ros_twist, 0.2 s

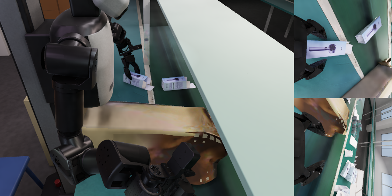R 381 -442 217, 75 31 -59, 38 -93 -1, 92. L 188 512 32, 29 -48 -83, -59 -77 24, 78. Camera 181 -809 818, 6 81 -58, 100 -7 0

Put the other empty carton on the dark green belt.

right_twist: {linear: {x: 0.000, y: 0.000, z: 0.000}, angular: {x: 0.00, y: 0.00, z: 0.00}}
right_gripper: {position: 0.092}
left_twist: {linear: {x: 0.000, y: -0.002, z: 0.000}, angular: {x: 0.00, y: -0.01, z: 0.01}}
left_gripper: {position: 0.073}
